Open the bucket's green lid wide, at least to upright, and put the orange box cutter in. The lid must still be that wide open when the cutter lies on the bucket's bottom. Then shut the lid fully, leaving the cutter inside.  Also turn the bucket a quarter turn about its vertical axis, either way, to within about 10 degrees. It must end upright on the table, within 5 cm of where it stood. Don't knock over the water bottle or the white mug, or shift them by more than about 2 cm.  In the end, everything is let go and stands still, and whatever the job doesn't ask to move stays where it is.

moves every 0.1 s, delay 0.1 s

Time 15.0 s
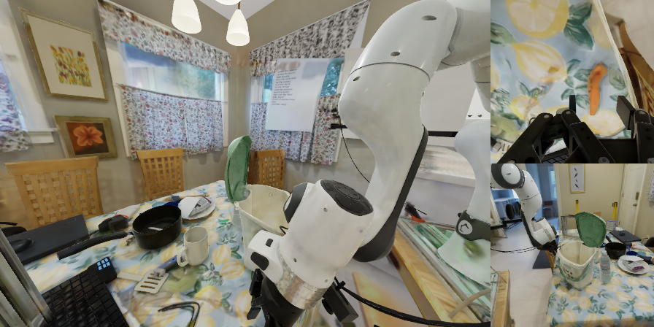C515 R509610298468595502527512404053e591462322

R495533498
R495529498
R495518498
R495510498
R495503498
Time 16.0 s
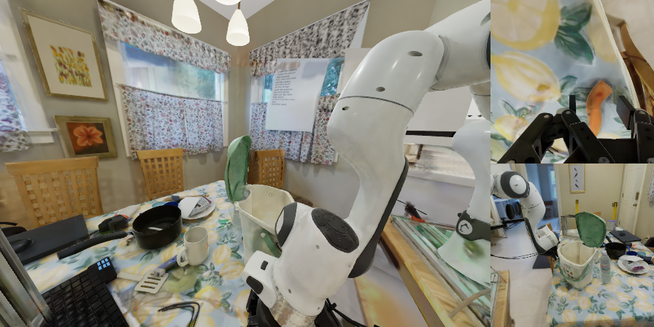C515 R507620298468595502527511404053e586471319

R500500499500500500460
R500500499500500500460
R500500500500500500460
R500500500500500500461
R500500500500500500471
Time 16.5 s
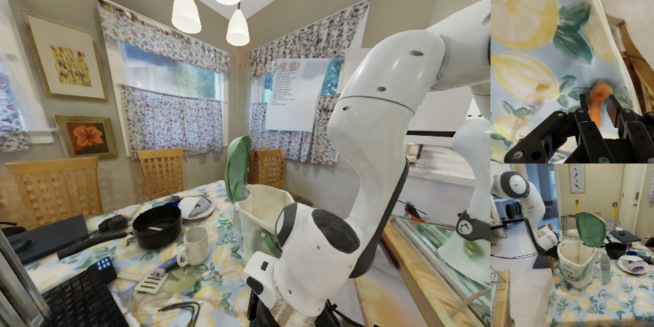C515 R507620297468595502527511404028e586471319

R500500500500500500473
R500500500500500500473
R500500500500500500473
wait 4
R500491500
R500482500
R501461501500502500490
R502440502500504499490
R507420508499510496490
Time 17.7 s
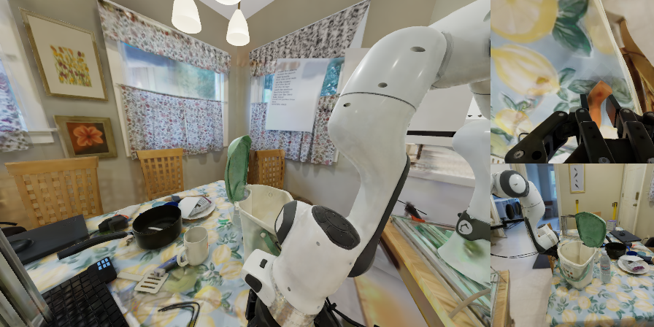C515 R504613296466594501523509403028e590465322

R513408513499514494490
R520402517499517492490
R526402519499518490490
R530404519499519489490
R531406518498519489490
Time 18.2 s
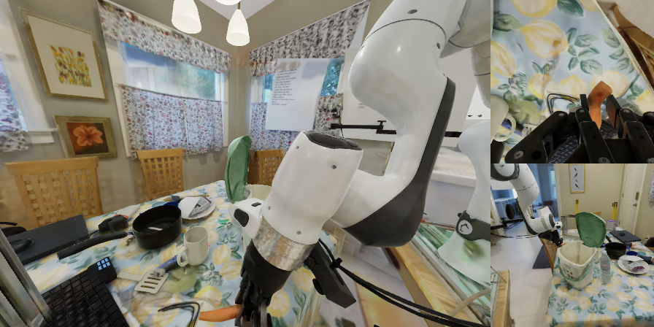C515 R501582299471596503500504400028e602449329

R534412526497521489490
R536418535497523488490
R542439554496526487490
R546457567495528487490
R549481577494527487490
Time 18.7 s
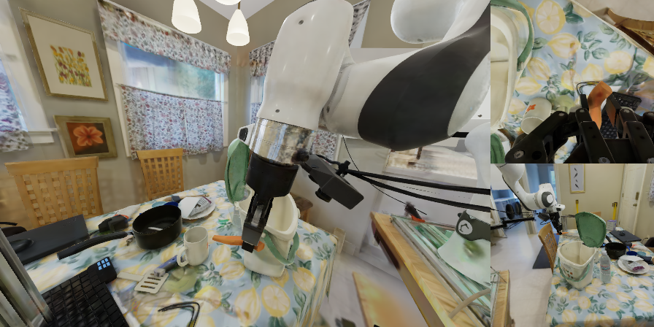C515 R508552316484599505462499408028e620435331

R550498580494526488490
R549507580493525489490
R549510578493525489490
R545507569493523490490
R542505561493521490490
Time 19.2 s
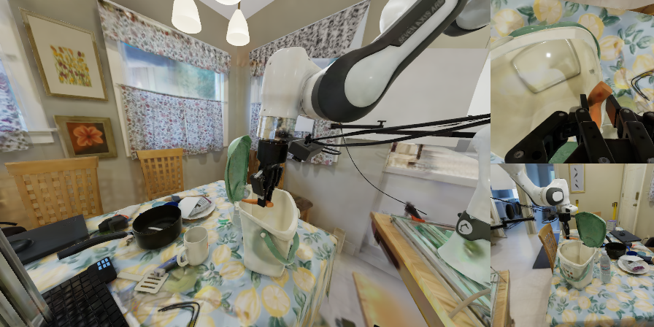C515 R518555346495600502434498425028e625433335

R535501542494515492490
R529500527495511493490
R520498509496506495490
R515497498496503496490
R512496492496501497490
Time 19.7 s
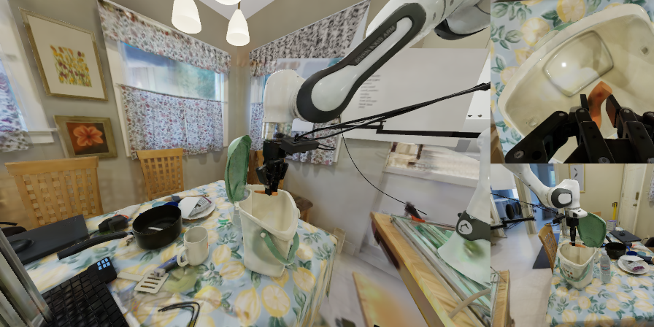C515 R524557360499600500423499436028e626433338

R512496491496501497490
R512496492497500497490
R512496492497500497490
R510495494498499497490
R507495495
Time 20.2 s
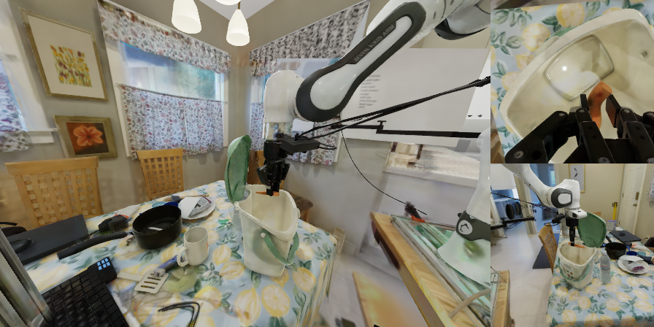C515 R526556359501600498422500437028e627432338

R505497498
R503499500
R502501501
R502502501
R501502500
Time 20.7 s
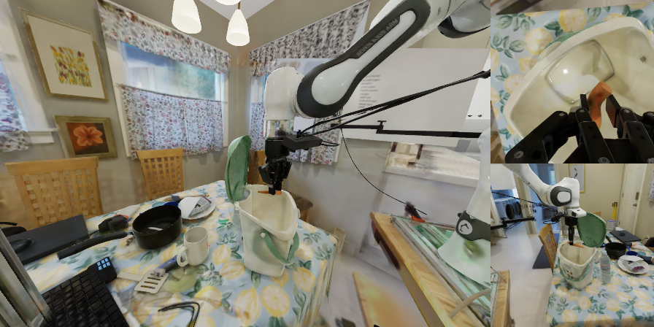C515 R527555358502600497423500436028e628432338

hold
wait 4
R500509500
R500519499500499501490
R500539499
R499557499500498501490
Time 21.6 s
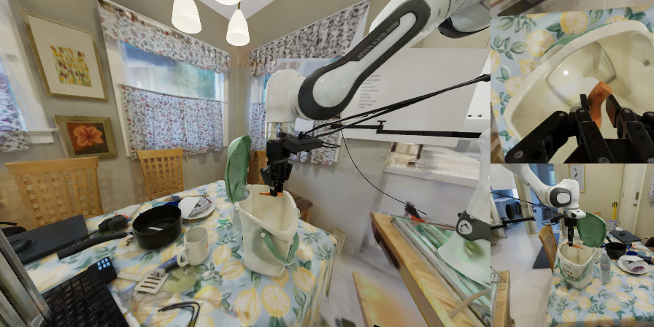C515 R529558357503600497423500436028e626433339

R497572501
R495581503
R494580503499500499490
R493576502498501498490
R491569501496501495490
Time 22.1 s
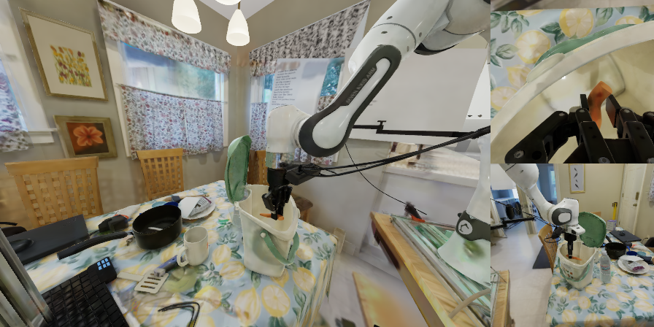C515 R531583357504600494425499434028e617440346

R489563501495501494490
R486557502494501493490
R487555502493500493490
R490546503495499494490
R491538504496499495490
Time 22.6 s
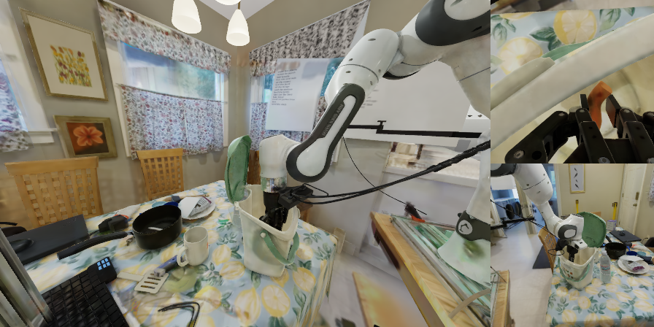C515 R531601356510598485424498435028e607451354

R493531504498499496490
R494526504500499497490
R495519504
R496515505
R497511505
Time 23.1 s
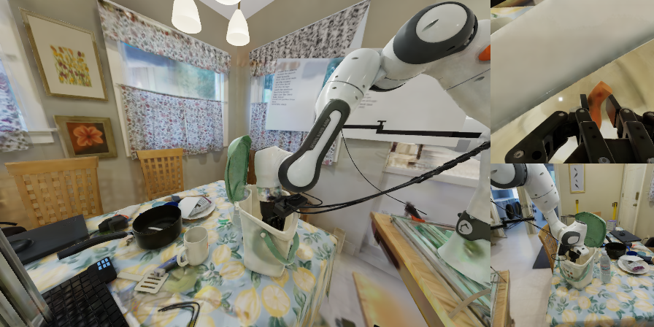C515 R530607355512598483424498435028e602458357

R497510505
R497510505
R498510505
R498509504
R499507502
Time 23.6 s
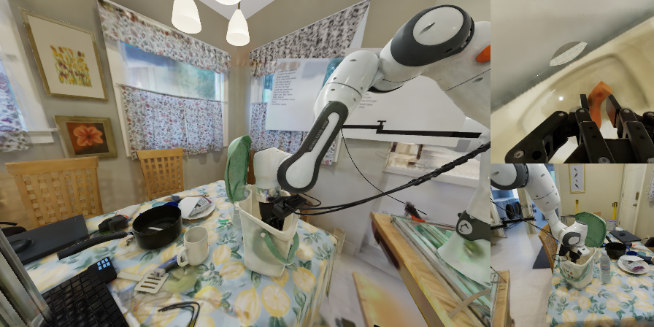C515 R529609356513598484425499434028e601459357

R499504500
hold
hold
hold
hold
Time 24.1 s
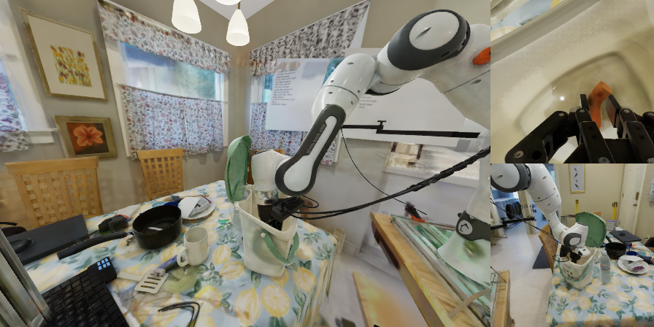C515 R529610357514598484425500433028e600460357

hold
hold
hold
hold
hold
hold
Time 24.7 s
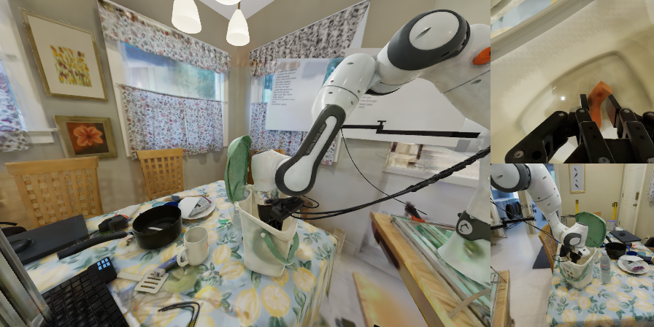C515 R529610357514598485425500434028e600460357

R501499500499500500515
R501499500499500500515
R501499500499500500515
R501499500500500500507
hold
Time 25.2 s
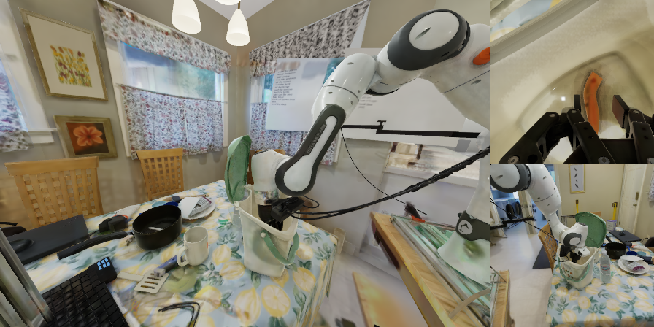C515 R529610357514598485425500434043e600460357

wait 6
R500489500502500502500
R500480501504500504500
R499460502508500507500
R498444502511500510500
R501431501513505511500
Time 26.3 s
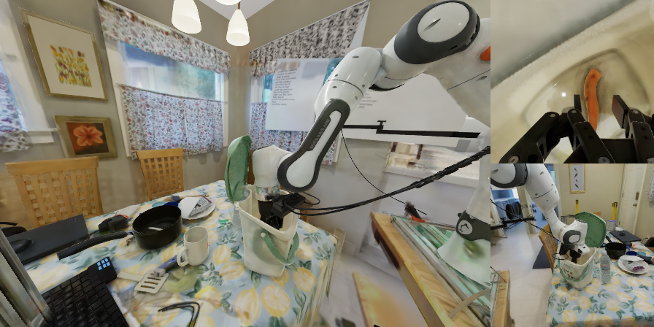C515 R527600359509599491424500434042e606452353

R504423500513509511500
R512416503510519508500
R517412507507527505500
R528421512503537503500
R537432515501543502500
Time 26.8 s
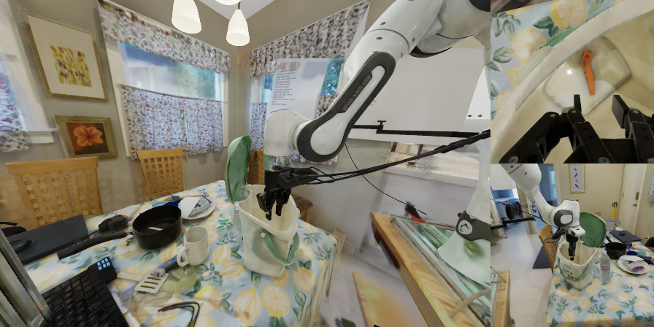C515 R530571362501600500409501460042e622437342

R548458519500546501510
R555481521500547501510
R548505517500538501508
R537521511499529501500
R518531504499517503500
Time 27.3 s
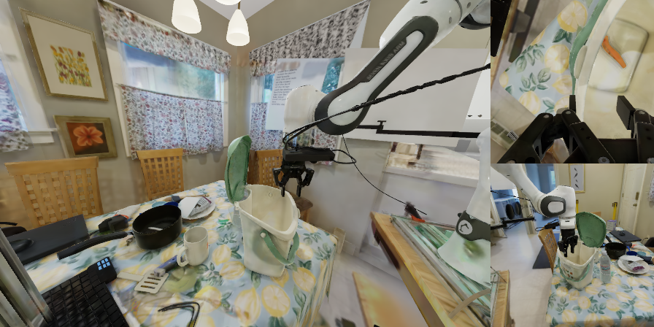C515 R547565369503600501400503505053e633430336

R505537501499510503500
R496537499499505503500
R492536500500503503500
R490527502500501503500
R490517503
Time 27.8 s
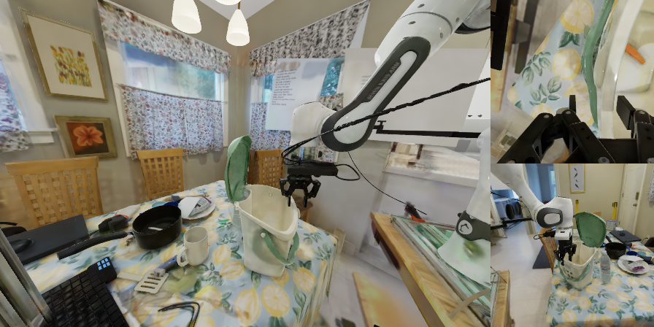C515 R551577369502600499401502513053e631431339

R490509503
R490505503
R490503504501500503500
R490504503
R492504503
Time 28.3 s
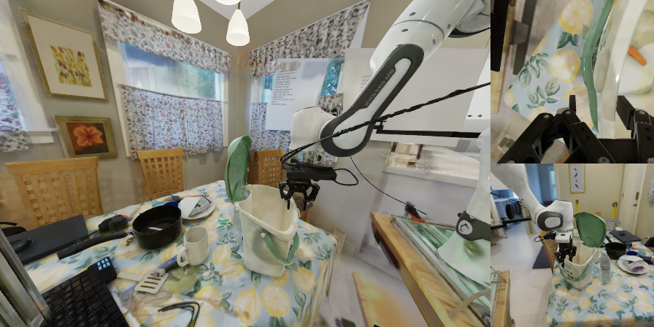C515 R550577369501600500401501513053e629432340

R494504502
R496503501
R496501500
R497500500
R498499500
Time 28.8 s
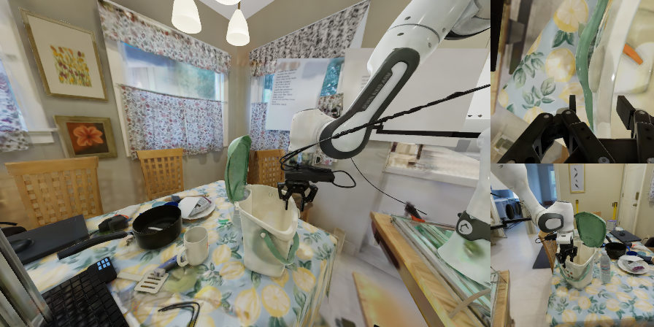C515 R548579370499600500401499513053e628432341

hold
hold
hold
hold
R501500499500500499460
R501500499500500499460
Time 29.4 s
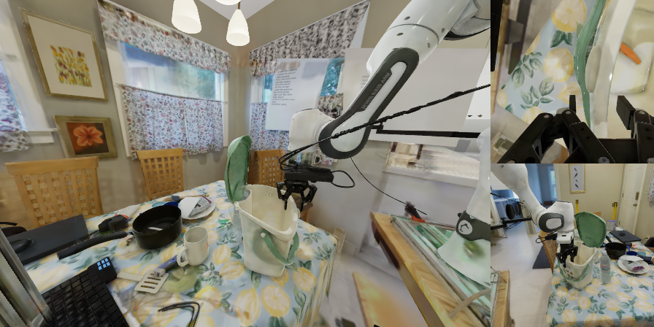C515 R548578370499600500401499513049e628433341

R501500499500500499460
R501500500500500499462
R502499500500500499471
R502500500500500499481
R502500500500500499482
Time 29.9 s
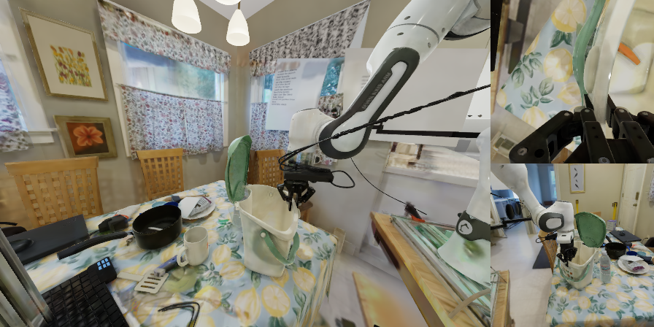C515 R548578369499600500401499513019e628433341

R502500500500500499482
R502500500500500500482
R502500500
R502500500
R502500500
R502500500
R502494500
R502489500500500502490
R502487503500493503490
R502486506500486503490
R501486509500478503490
R500487510500474503490
R497487510500473504490
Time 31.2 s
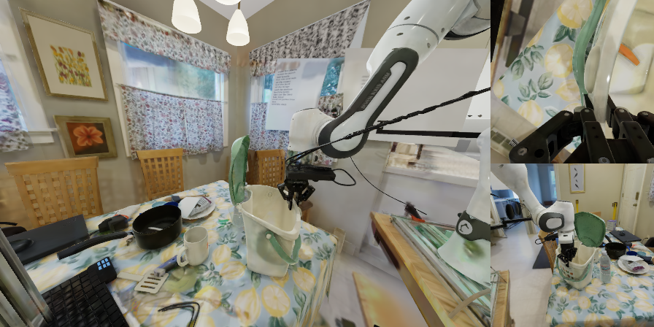C515 R549578372499600500400499498019e628432341

R493487509499472504490
R490488508499471503490
R487488506499471503490
R482489506499472504490
R478490507499472504490
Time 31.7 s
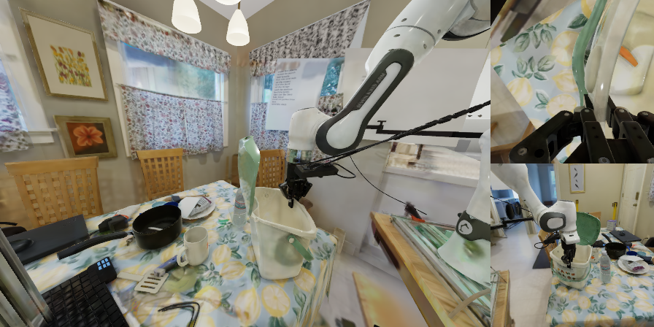C515 R549577375500600500406500465019e628433342

R474491509499471504490
R471492512499471503490
R468492514499471503490
R466492515499471504490
R464492514499471504490
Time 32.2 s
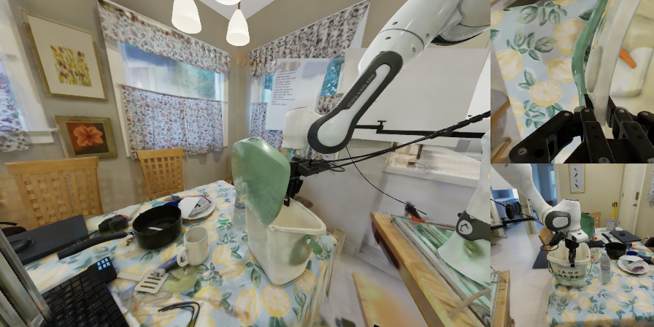C515 R544577377500600499423499436019e626435345

R463492512499471504490
R462492511499471503490
R462492510499471503490
R461492509498472503490
R460492508498472504490
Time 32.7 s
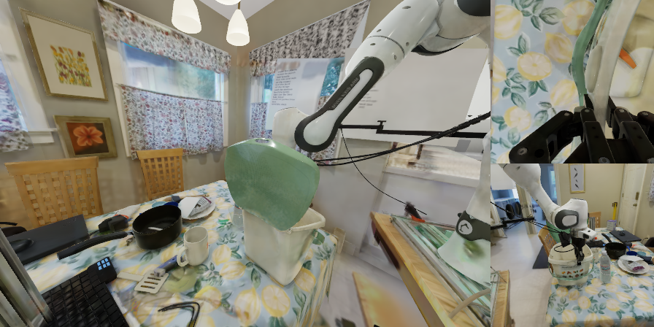C515 R535577380501600498448499415019e621438350

R460492507498471504490
R460492506498471504490
R462492504498473503490
R464492503498476503490
R470493502498482503490
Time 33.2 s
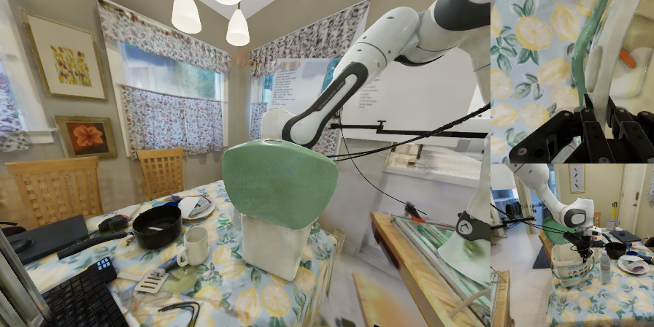C515 R526577382502600498477499403019e617443354

R475494501498486504490
R481496501498491504490
R485497500498494504490
R487499500498495503490
R488500499498496503490
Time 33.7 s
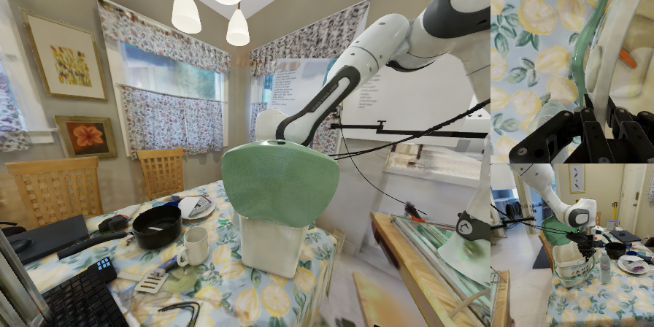C515 R523578382502600498486498401019e615445355

R488500499498496503490
R489500499498497503490
R489500499498497503490
R489500498498497503490
R489499498498497503490
R489499498498497503490
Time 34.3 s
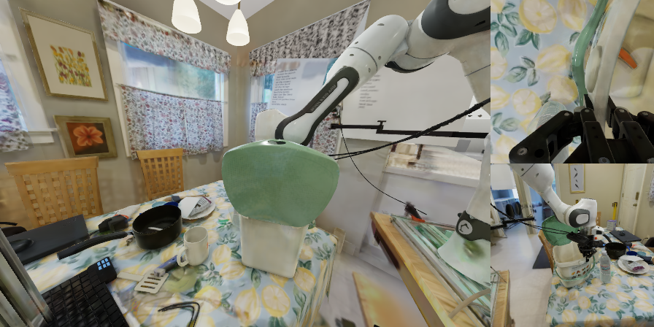C515 R522578383502600498487498401019e615445356

R490499498498497503490
R492499498499498503490
R494499499
R495499499
R496499499
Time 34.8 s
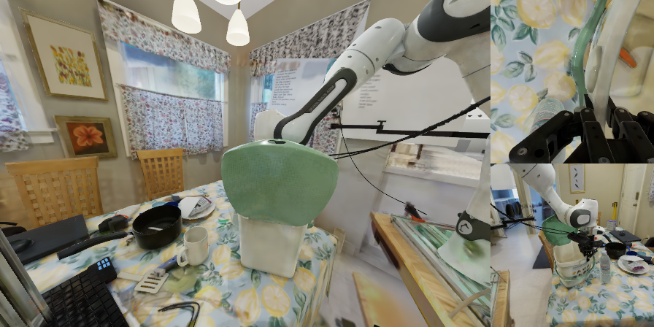C515 R521578382501600496490496401019e614446357

R496499499
R497499500
R498499500
hold
hold
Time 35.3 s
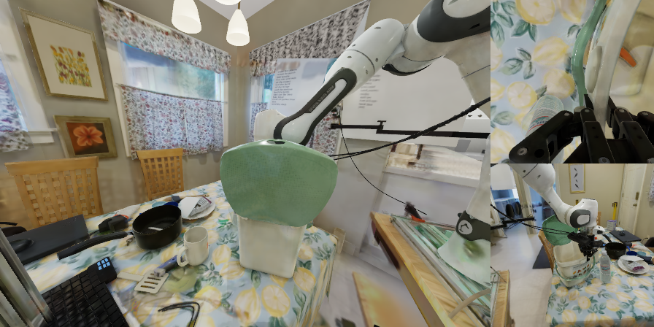C515 R520578382499600496490496401019e614446357

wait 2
R502499500
R502499500
R502499500
R502499500
R502499500500501500534
R502499500500500500534
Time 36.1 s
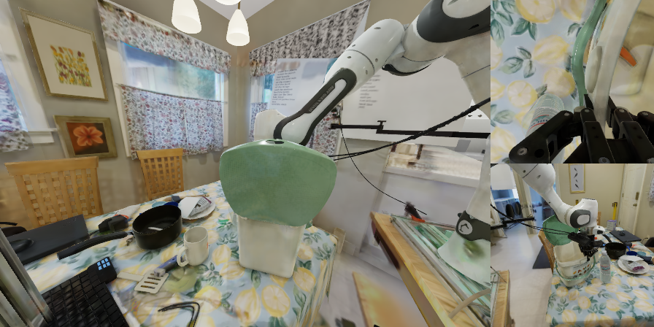C515 R520578382499600496490496401019e614446357

R502499499500500500533
R504499499500500499524
R504500499500500498514
R505500499500500498505
R505500499
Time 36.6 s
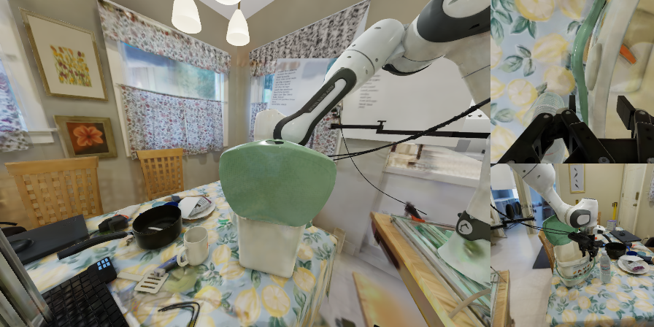C515 R519578382498600496489496401052e614446357

R505500499
R504500499
R504500499
R503500500
hold
hold
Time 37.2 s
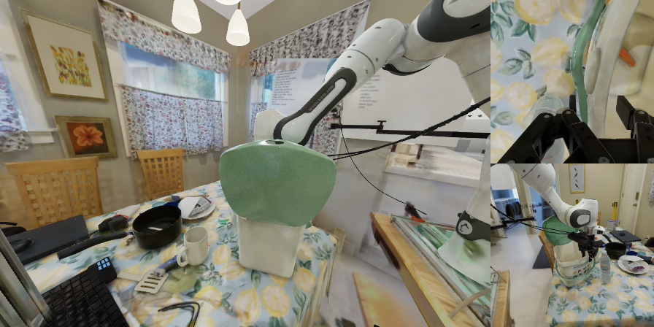C515 R520578382500600496489496401052e615446357

R500491500
R500482500
R499462498
R498445494
R495429486500502501536
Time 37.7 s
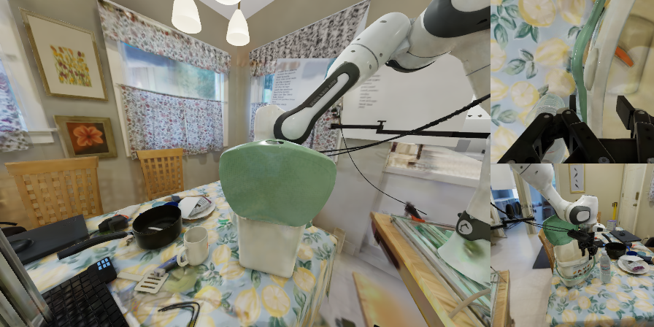C515 R520571382500600496489497401052e618443354

R493419479501504501536
R492415474501505501533
R492416472501507500523
R491418471501508500514
R489419471501509500505
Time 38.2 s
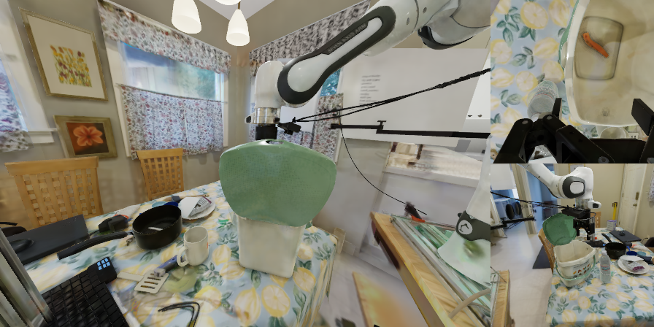C515 R519540372500600498485498401088e627434343

R487421469501509500500
R485423467501509500500
R481430457501508500500
R478438449500508501500
R475458442499506501500
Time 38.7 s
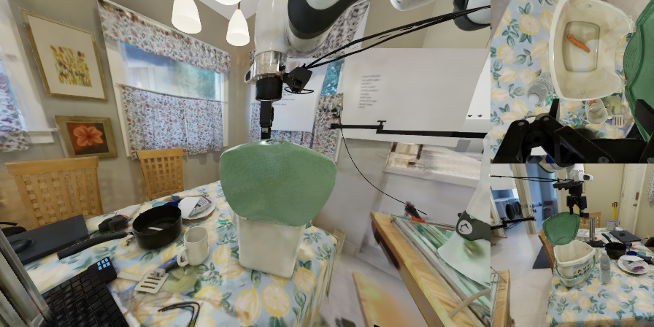C515 R516511357501600501478501403088e632430334

R473474440499505501500
R476489452499504500500
R479496465499503500500
R482500485499503500500
R483502498499503500500
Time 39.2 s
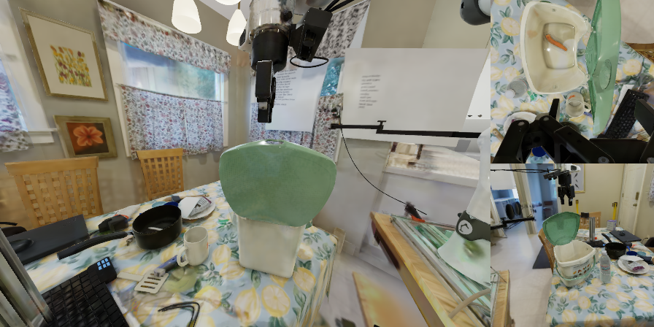C515 R513503337500600500476500403088e632429330

R485503505499503500500
R485503506499503500500
R486502506500503500500
R487501506500503500500
R488501505
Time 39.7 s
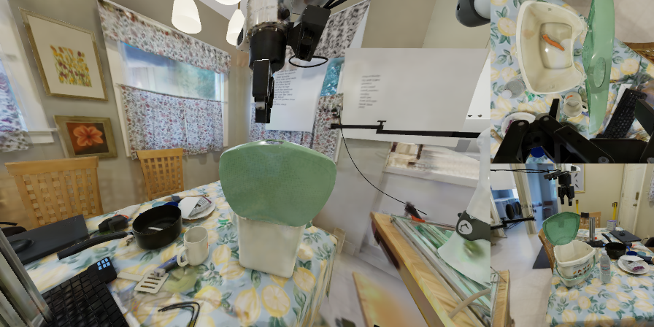C515 R511503338500600500475500403088e631430331

R491501502
R495501500
R498500498
R500499498
R502498499
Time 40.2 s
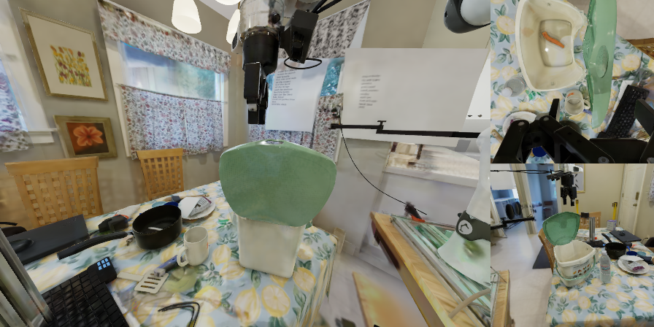C515 R508504338500600500474500404088e628431333

R502499500
R502500501
R502500501
R502500501
R502500501
R502500501
R502500501
R502506493
R502513486
R502527484
R500539484
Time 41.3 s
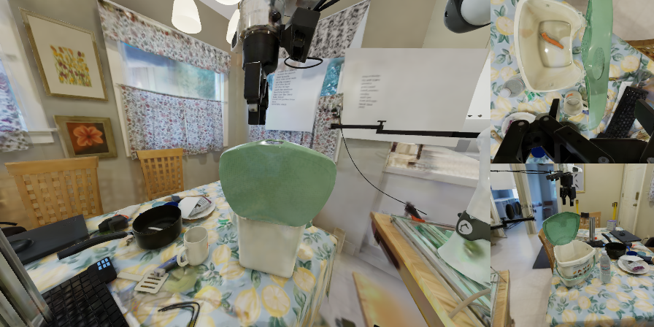C515 R509507335502600500474500403088e628431333

R500543498498500502500
R501543510496500503500
R505533531491501505478
R509523547485500507478
R513519557479500509482
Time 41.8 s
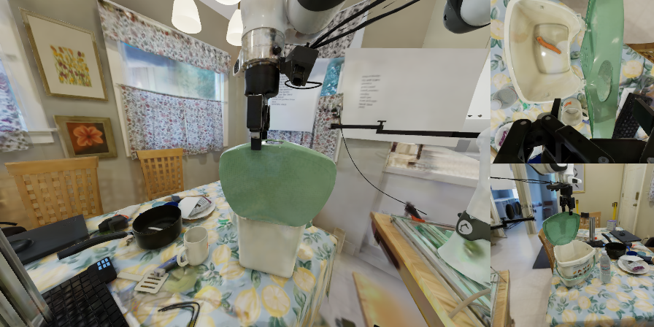C515 R511520342501600491473491404070e628431335

R515519561477500510492
R516525557476499511500
R514531551476499511500
R510540544476499511500
R506547541476500511500
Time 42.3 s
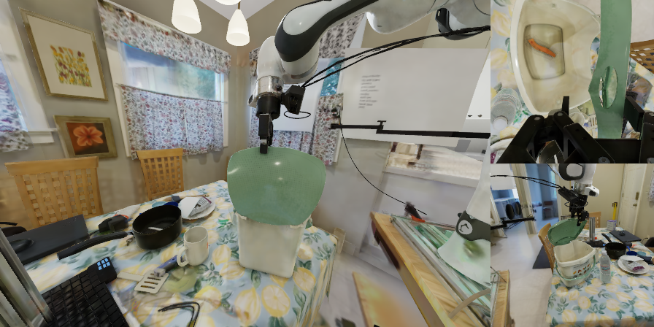C515 R518527362493593464474464411067e629433344

R503551537477500510500
R501553534478500510500
R499550530480500510500
R496544527481500509500
R493538523483500509500
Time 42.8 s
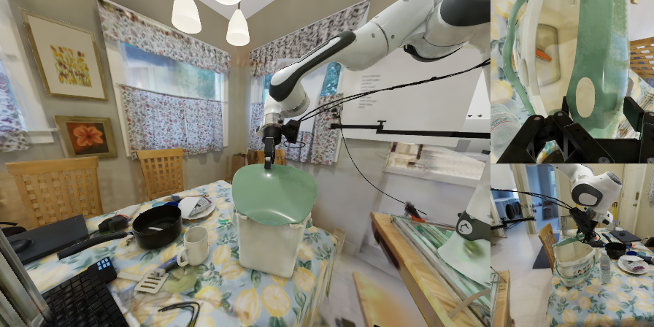C515 R523547374486580442477441423067e625440358

R492534520484500508500
R492530516486500508500
R492527514487500507500
R492524511489500506500
R492522510491500506500
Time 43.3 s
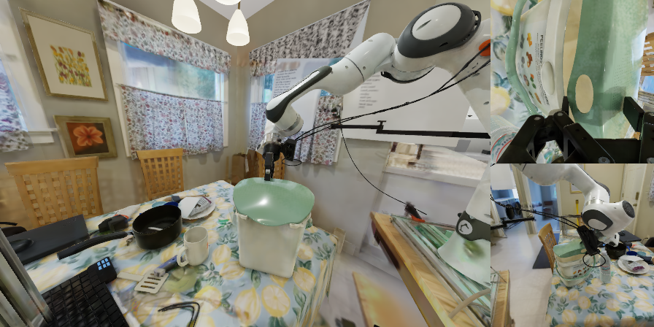C515 R524560379483570431480429433067e622450370

R491520509493500505500
R492519508494501505500
R493517508495501505500
R494516509496501505500
R494511509497501504500
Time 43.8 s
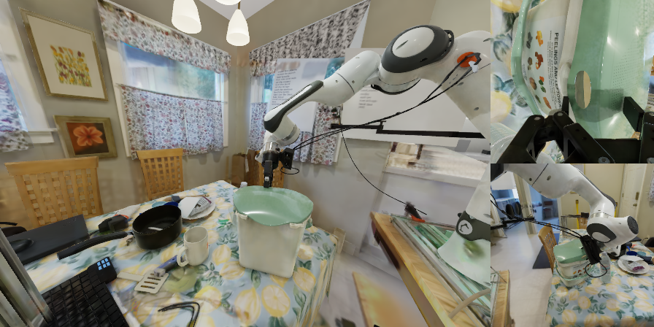C515 R524567381483566427481425437067e620456375

R493506508498501504500
R493502507498501504500
R494500506498501504500
R495500505498501504500
R495500504498501503500e496503500
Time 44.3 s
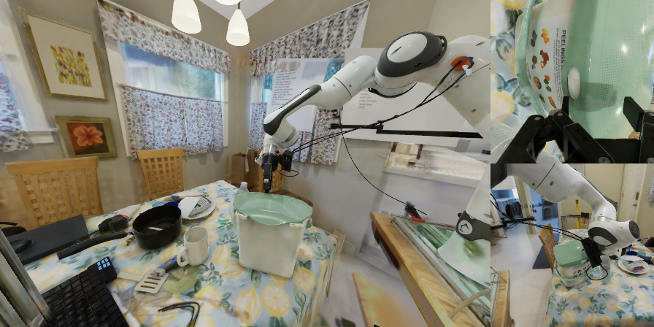C515 R523569382481565426482424437067e619458377

R496501504498501503500e496503500
R498501503
R498502501
R498501498
R498500498
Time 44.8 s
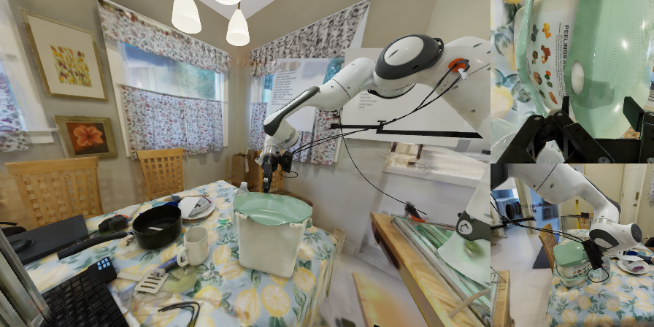C515 R522569383479563425483423439067e618459377

R499500498
hold
hold
R502499501
hold
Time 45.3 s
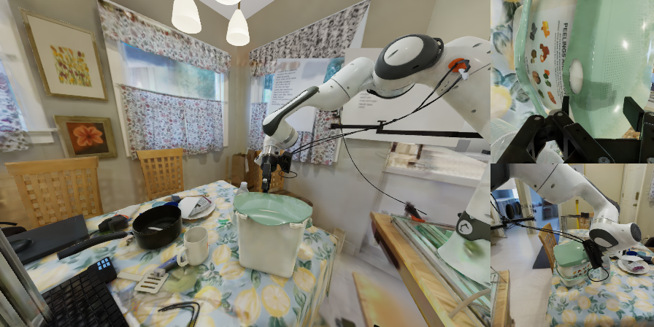C515 R522569383480564426483423439067e618459377

hold
hold
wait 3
R504497509500500500522
R506495519500500500522
R510487531503500499518
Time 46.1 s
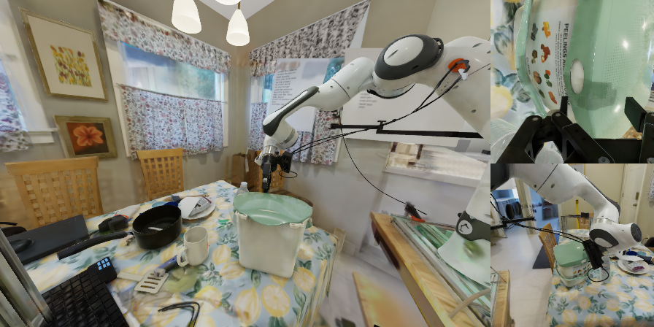C515 R523568385479564426483423439084e618458376

R512480540506500498509
R513466540514499496500
R513453536521499493500
R511453526521499492500
R509458517519500492500
